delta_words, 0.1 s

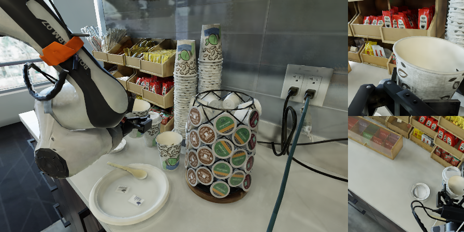R -129 277 607, 28 16 95, 95 11 -30, 78. Camera 447, -1 42 91, 100 2 0

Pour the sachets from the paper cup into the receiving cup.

R left 28 down 33 away 2 tipnear 5 tipright 7 open 1
